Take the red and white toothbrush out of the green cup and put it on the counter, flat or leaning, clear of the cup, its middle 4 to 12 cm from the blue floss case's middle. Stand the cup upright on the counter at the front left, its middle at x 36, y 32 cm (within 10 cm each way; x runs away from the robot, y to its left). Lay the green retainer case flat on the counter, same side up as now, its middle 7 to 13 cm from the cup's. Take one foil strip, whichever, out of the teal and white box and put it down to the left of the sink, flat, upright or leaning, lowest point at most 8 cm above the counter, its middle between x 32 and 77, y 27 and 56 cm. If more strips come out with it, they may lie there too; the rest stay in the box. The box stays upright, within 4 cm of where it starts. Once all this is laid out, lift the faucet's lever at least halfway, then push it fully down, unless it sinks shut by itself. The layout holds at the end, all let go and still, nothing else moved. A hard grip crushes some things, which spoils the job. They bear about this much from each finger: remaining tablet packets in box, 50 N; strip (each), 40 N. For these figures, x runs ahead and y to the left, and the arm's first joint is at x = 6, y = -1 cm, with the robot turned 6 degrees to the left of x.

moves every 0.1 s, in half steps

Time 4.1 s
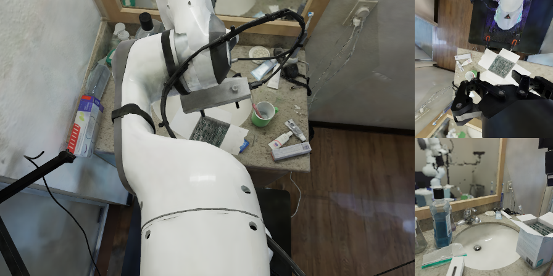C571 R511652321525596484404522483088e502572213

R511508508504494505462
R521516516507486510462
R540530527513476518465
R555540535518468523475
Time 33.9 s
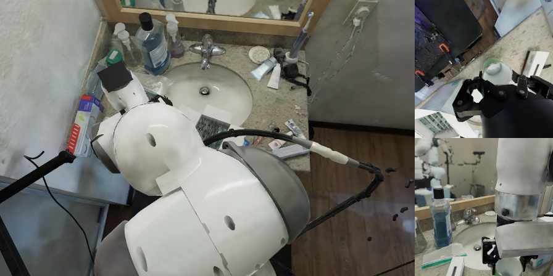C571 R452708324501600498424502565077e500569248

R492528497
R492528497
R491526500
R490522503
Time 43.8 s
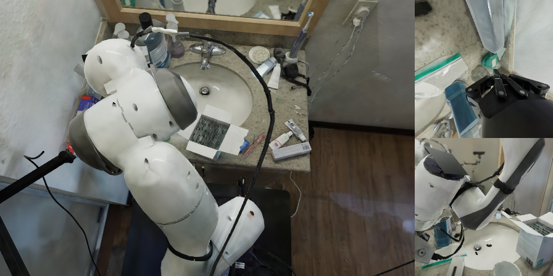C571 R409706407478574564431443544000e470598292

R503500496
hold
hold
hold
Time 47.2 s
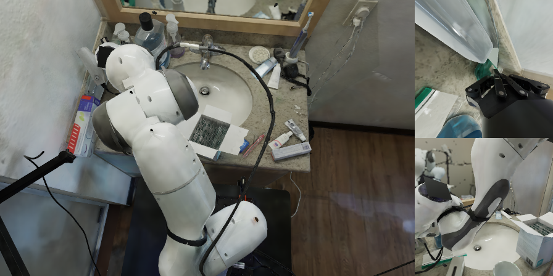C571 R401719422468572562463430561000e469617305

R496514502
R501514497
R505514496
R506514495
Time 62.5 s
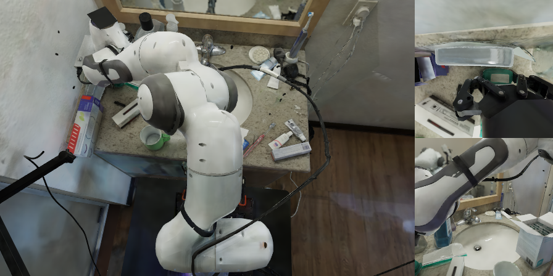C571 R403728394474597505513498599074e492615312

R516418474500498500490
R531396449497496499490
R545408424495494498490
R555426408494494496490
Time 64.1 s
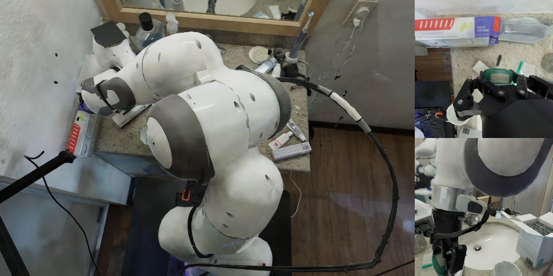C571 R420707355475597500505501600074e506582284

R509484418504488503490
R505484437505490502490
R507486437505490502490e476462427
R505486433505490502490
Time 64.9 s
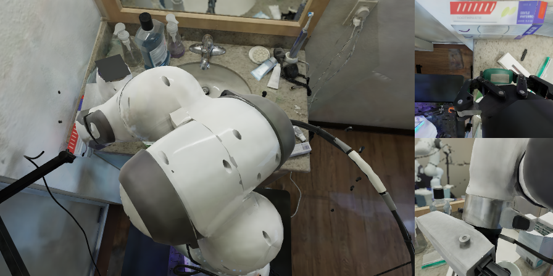C571 R425710331476597499501501600074e501573267

R492536451506492504490
R483524466504492505490
R476528478503492505490
R470528493503494505490
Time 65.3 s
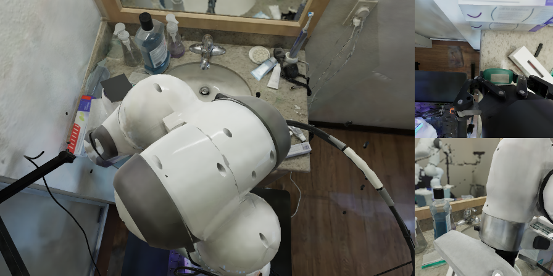C571 R428717324477597500499500600075e500573267

R464532495504496507490
R462532494500496509490
R461524497500496509490
R461518501499496507490
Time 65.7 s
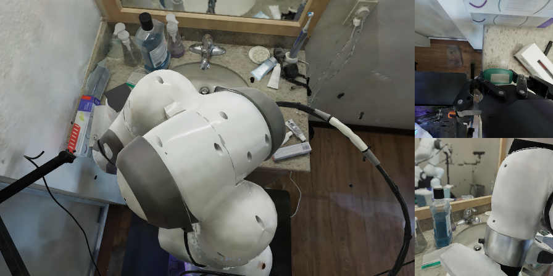C571 R428723322477597500498499600075e500575272

R462514505499496507490
R463514507501496506490
R464512509501496506490
R464514509501496506490
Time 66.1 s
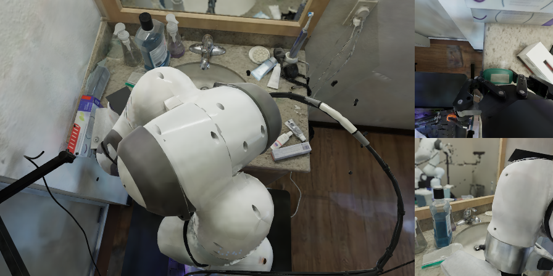C571 R428726321476597500498499600075e499576275

R464514509501496506490
R464512509500498504490
R464506509
R465500510500496504490
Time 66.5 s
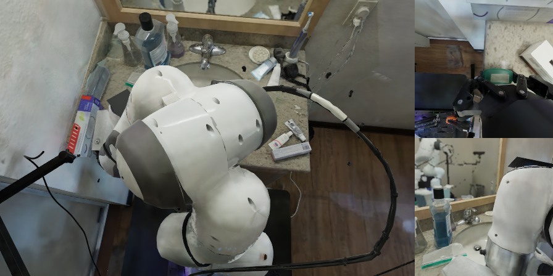C571 R428728321476597500499499600075e498578277

R464496513501496506490
R465496515501496506490
R467496514501496506490
R470496512
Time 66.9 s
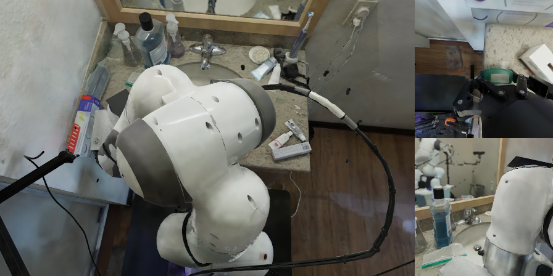C571 R426728321475597501498499600075e498578278

R478498509
R487500504
R495500503
R502500499
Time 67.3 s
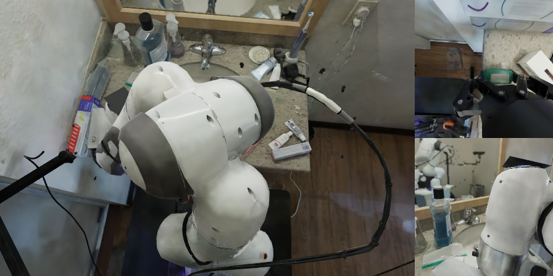C571 R423728322473596500497499600075e498579280

R504500500
R506500499
R506500499
R504498498
R504498498
R504498498
R504498498
R504498498
R504498498
R504498498
R504498498
R504498498
R504498498
R504498498
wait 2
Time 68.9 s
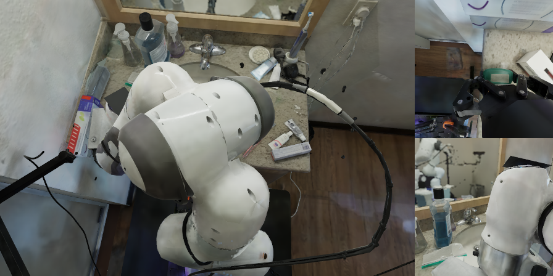C571 R423727322474596500497499600075e498579279

hold
hold
hold
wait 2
R500502500499500498514
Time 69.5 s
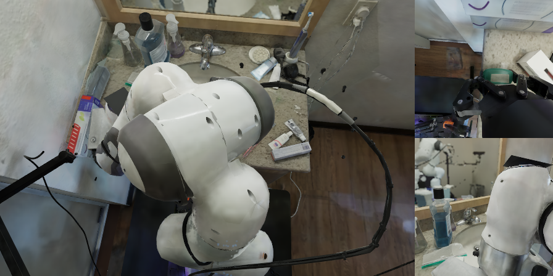C571 R423727322474597500497499600075e498579279

R500502500499500498513
R500500500500500500513
R499500503500500500507
hold
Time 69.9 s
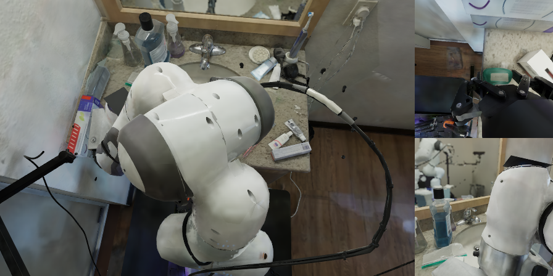C571 R424727322474597500497499600088e498578279

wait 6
R498476501
R500454500
R504418507499498498500
R511426508
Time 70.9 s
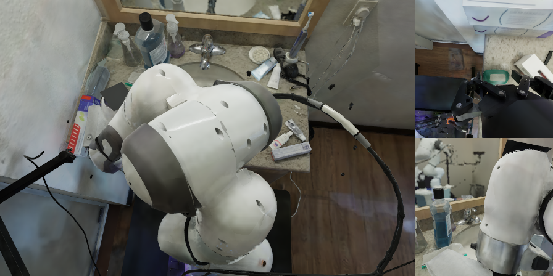C571 R422721322473596499496500600088e500576274

R519420515502496495500
R519438511502494495500
R520440514502490495460
R523444520501488493460e495482440
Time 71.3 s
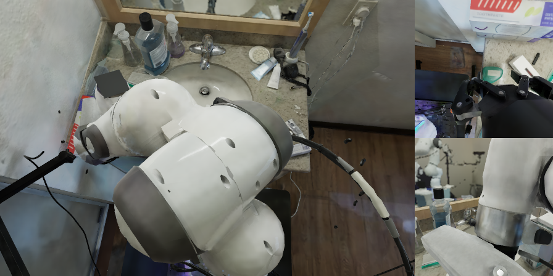C571 R424711323475597497492501600080e501572263

R522454523501490493460
R530428539498482492460
R548404548497472490460
R564380558495464489460
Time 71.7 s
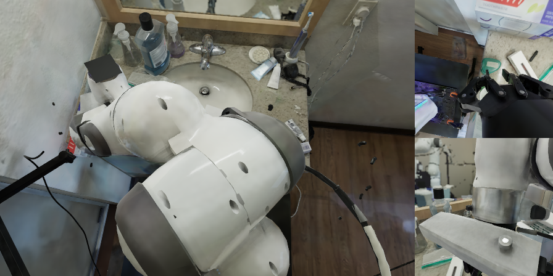C571 R431704325486599492480505598038e504571259

R581374561494464492470
R593378555493460495480
R603388547494456496491
R606394544495454494500
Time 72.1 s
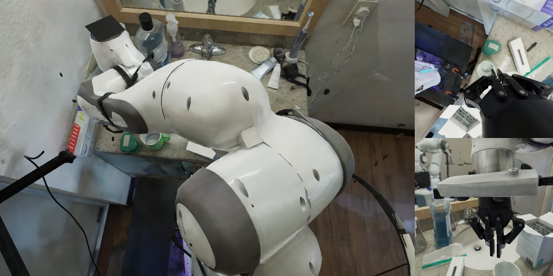C571 R447690331497599484461514591013e519572260

R599408538496458495500
R588418535497462495500
R575430530500466496500
R576442523499464494500
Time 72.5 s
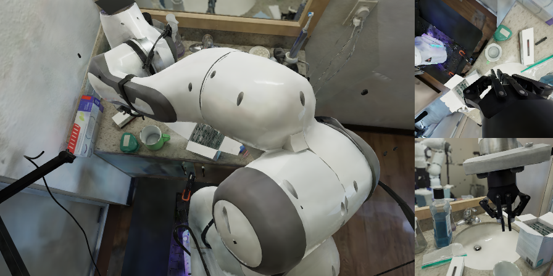C571 R462681333506598479445521581013e528574259

R581448516501464493500
R573456513501468493500
R578464504500468496500
R581470496500466496500
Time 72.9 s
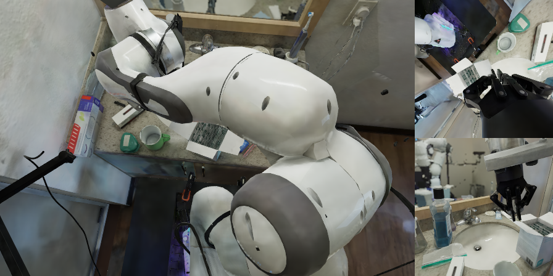C571 R474677332517596477434528570013e532575257

R574476493500468496500
R574488484501468497500
R576498478501466497500
R575502477501468497500
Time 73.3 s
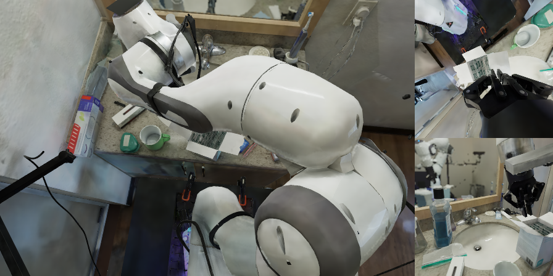C571 R487676328527593477426535557013e539577254

R569510477502470499500
R558512483503474501500
R548514488504478503500
R539512492504482503500
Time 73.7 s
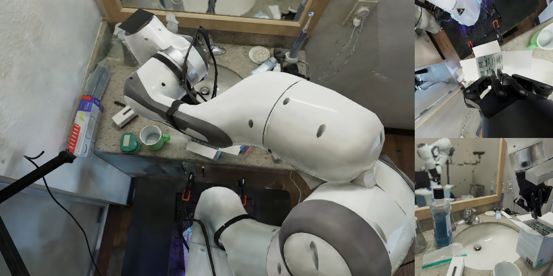C571 R497679323533592478421540547013e545580250

R528506498506486504500
R521504503506488504500e535520481
R516502506506490504500
R513500509506490504500
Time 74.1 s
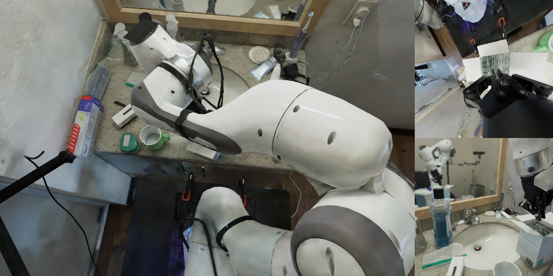C571 R500681321536591479420542542013e548581249

R513502509507492505500
R514502511507492505500
R513504509507492505500
R510502511507494505500
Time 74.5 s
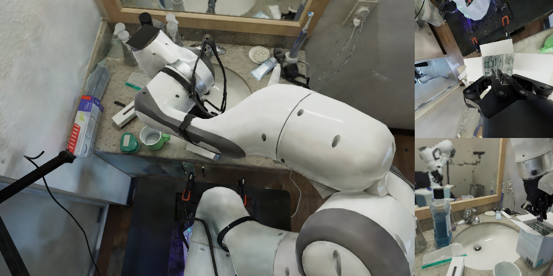C571 R502683320537590479419543540013e550582248

R506498513507494505500
R502496517507496505500
R500494518508496507500
R500492518508498507500
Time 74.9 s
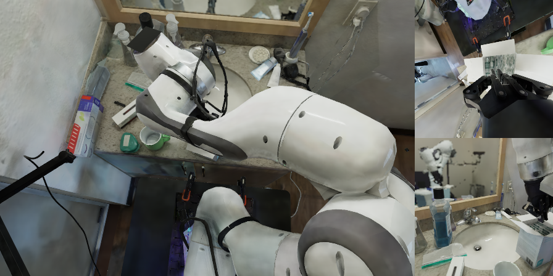C571 R503683320538590480418543539013e550583247

R500492518508498507500
R497494517505498506500
R495496513505498506500
R494498510504498505500
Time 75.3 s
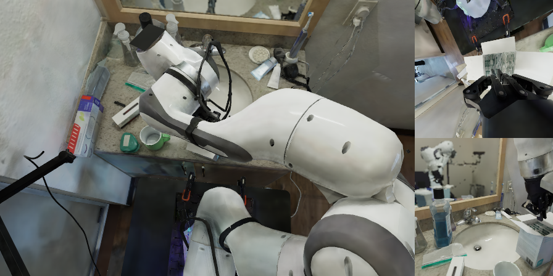C571 R504682321536592482417540539013e552584246

R495500507
R495502504
R498504501
R500504500
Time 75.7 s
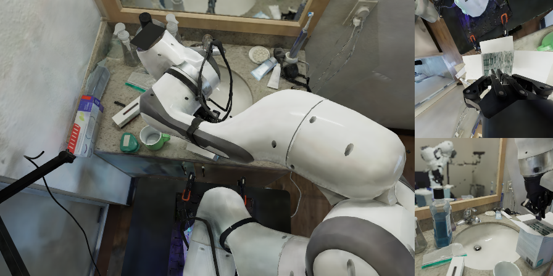C571 R503682322535592483416538539013e552584246

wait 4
R504516494
R509532487
R512542483
R511544481
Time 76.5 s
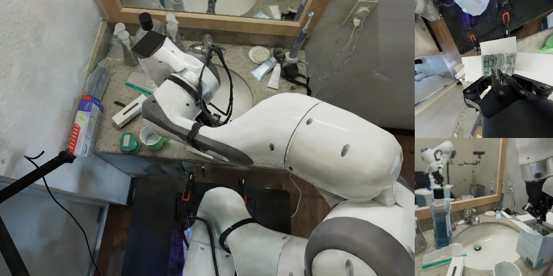C571 R504686320536592483416539538013e552584245

R508540485
R504534489
R501528493
R500524496
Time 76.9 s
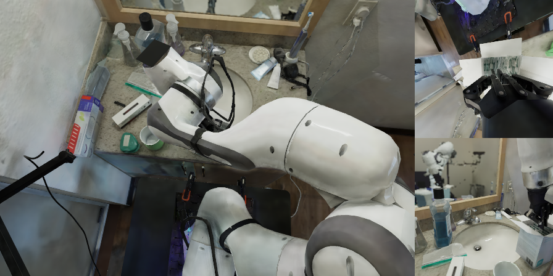C571 R505691319535592483416539537013e552584245

R501522497
R499522498502506499500
R497524499502506499500
R497518499502506499500
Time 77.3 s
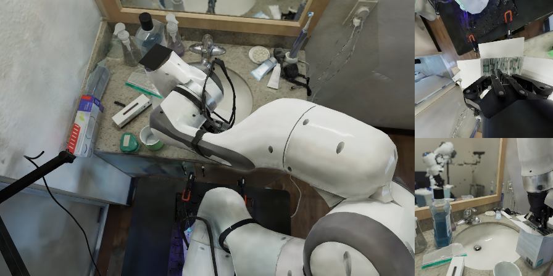C571 R505693318535592483416539537013e552584245

R497512499
R496508500
R496506500
R496506500
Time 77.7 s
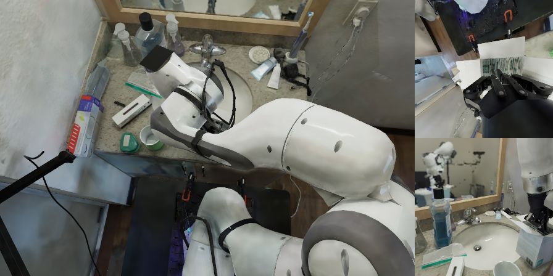C571 R506694318535592483416539538013e552583245

R496504500
R494502501
R496502500
R497502499
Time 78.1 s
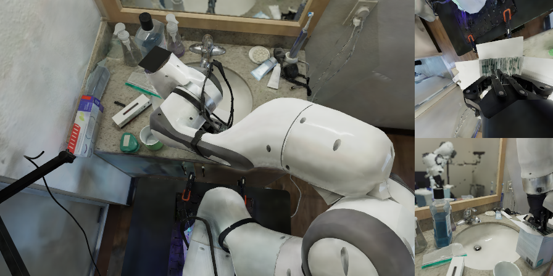C571 R505694319535592484417539540013e552583246

hold
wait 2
R496502502
R494504505499500503500
R493506508
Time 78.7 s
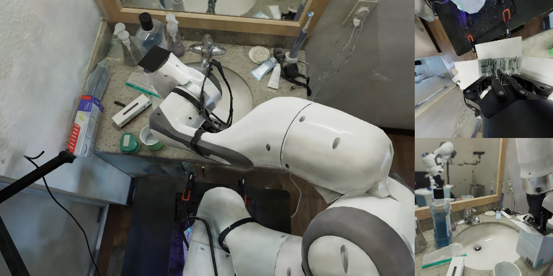C571 R504694319535592484417539540013e552584247

R492506511500500504500
R491508513501500506500
R491508513501500506500
R493508512501502506500
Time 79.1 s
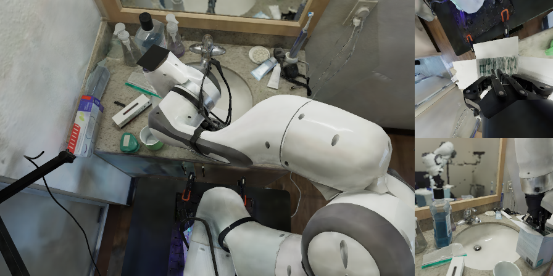C571 R503694320535592484416538539014e552584247

R495508512501502506500
R496512511504502513500
R495514509508500521500
R497518508513500531500
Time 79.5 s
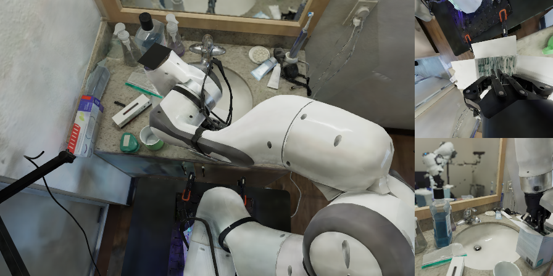C571 R503694321532594485416535541013e553585246

R498524505518500540500
R497524499518498540500
R494516492514496538500
R488502493510494529500
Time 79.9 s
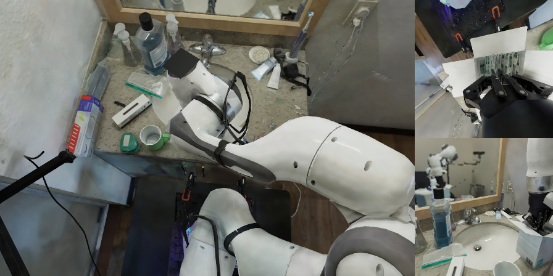C571 R504699322518598491413520545013e560590239

R485496496507494519500
R486492498504492513500
R488492499504492509500
R491492500503494505486
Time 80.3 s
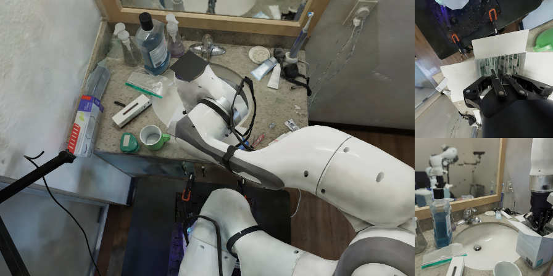C571 R503699321513599493412515545012e564594236

R494494501503494505486
R497494499502494504490
R500494500502496504495
R500494500501498502495
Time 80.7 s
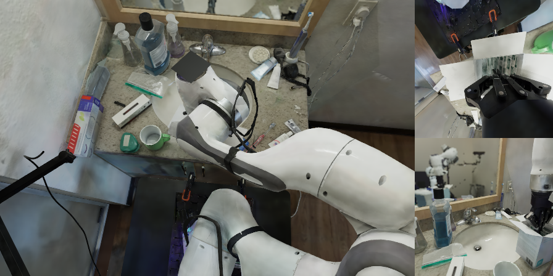C571 R503698321511599494410513542005e564594235

R500494500503500501495
R500496500
hold
hold
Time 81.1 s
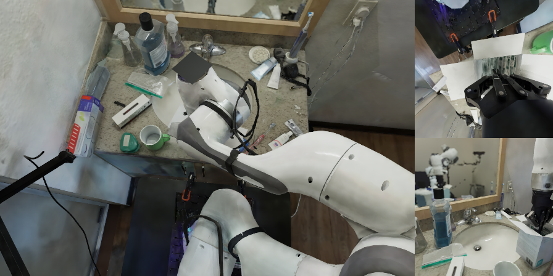C571 R502698321510599495410512542005e565595234

hold
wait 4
R501476502
R501452502
R500412500
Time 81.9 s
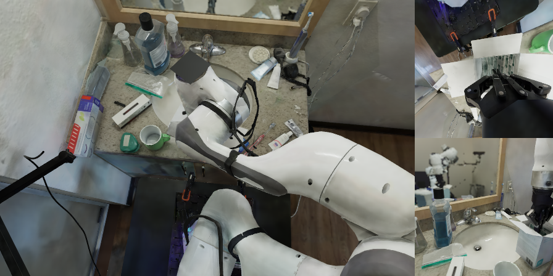C571 R502695322511599497410511542005e565595232

R503380496
R505356496494502501495
R508344494492500502495
R510340493492500502495
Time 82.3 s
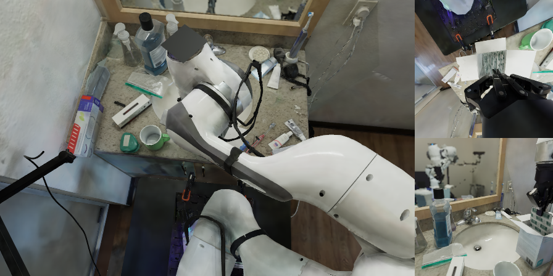C571 R501675323511599498411511544005e565596229

R509340491492500502495
R480352496494506505495
R453362500497512508495
R431394505498516510495
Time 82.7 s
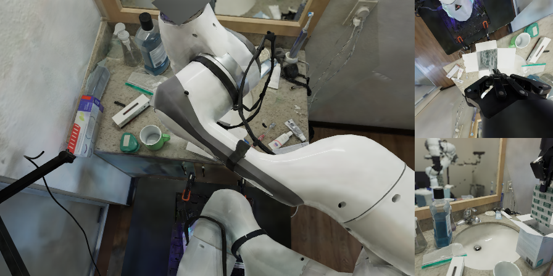C571 R497654324507600501412505546005e564595228

R421420507500522509495
R419440508499524507495
R442460508497518504495
R438470515498520505495
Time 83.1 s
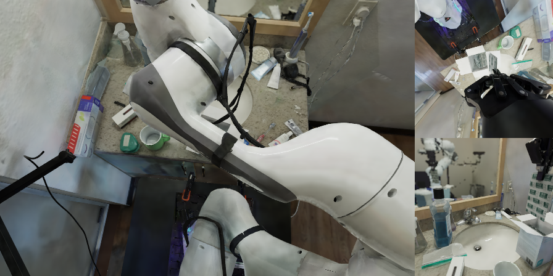C571 R486647325503600504416500554005e561591232

R427476520502524508495
R414478524503526512495
R435482516502520508495
R434492519502520508495
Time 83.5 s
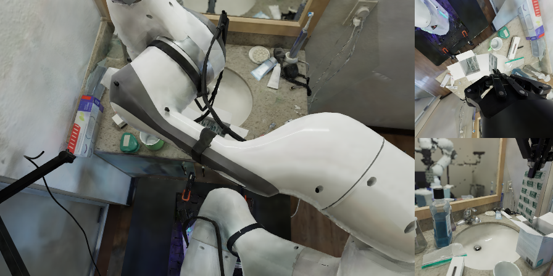C571 R475645328498600509421493561005e557588235

R429500523502524508495
R417506527503526512495
R435506518500520509495e468476531
R434516519500520509495
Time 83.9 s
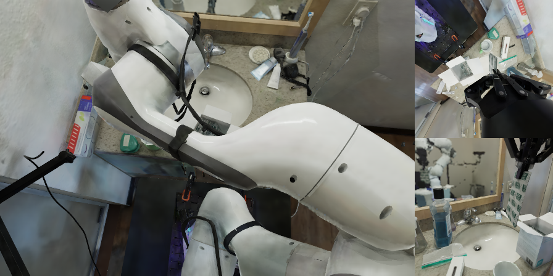C571 R464646331495599514427487567005e553584238

R429522519501522511495
R418528524503526512495
R440522518500520509495
R445538516501522511495
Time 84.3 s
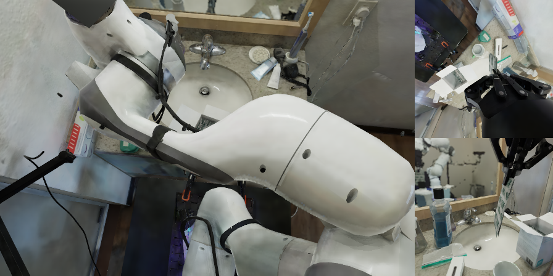C571 R454650334492598518434481573005e548580241

R449550518503524512495
R446566517504528513495
R461580512506526513495
R478590511505524511495
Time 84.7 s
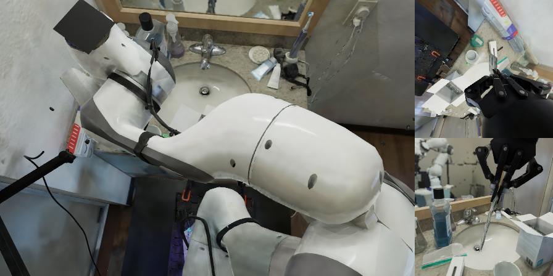C571 R446660336488597523443474578005e542577243

R491594509507524510495
R502566508504518507495
R506566504504516507495e488494508
R506568504504516507495e484494512
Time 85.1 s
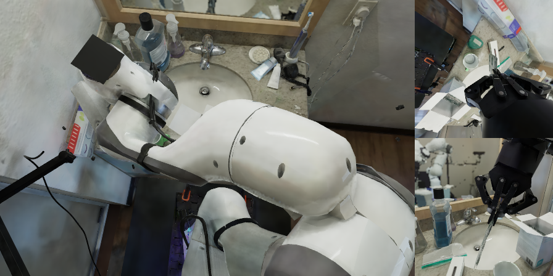C571 R445672336486595527449470581005e538576244

R508576503504516507495
R508584498504516507495
R510584497503514505495
R508562503502512504495
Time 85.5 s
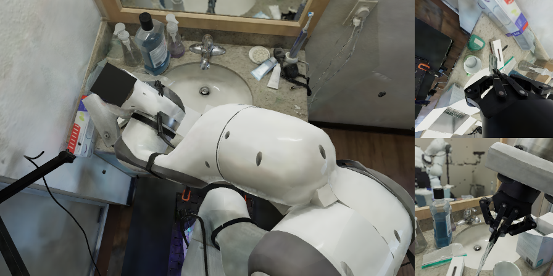C571 R445685334485594529454467583005e535574245

R508556503501510502495
R507548505501508502495
R507544505501508502495
R509540505501508502495
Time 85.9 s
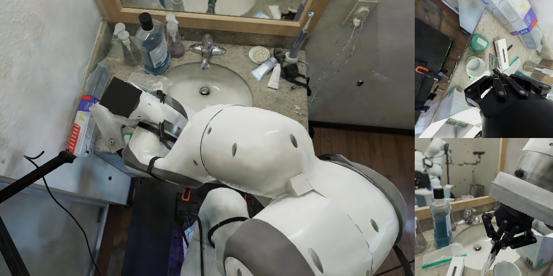C571 R446692333484594529455467583005e529572247

R508534507503506501495
R508526507503506501495
R506522508501506502495e483498515
R506518508501506502495
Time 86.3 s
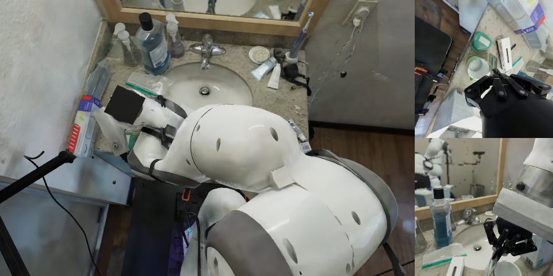C571 R447697332485594530455467583005e525571248

R504518509501506502495
R501516506
R498514505
R496508506
